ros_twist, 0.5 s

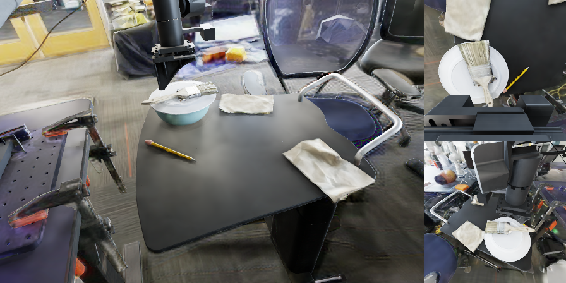R 382 196 137, -2 -13 -99, -15 -98 13, 33. Camera 338 -426 422, 20 76 -62, 95 -31 -7

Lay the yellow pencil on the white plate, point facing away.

twist: {linear: {x: -0.024, y: -0.066, z: -0.021}, angular: {x: 0.08, y: -0.19, z: -0.66}}
gripper: {position: 0.032}
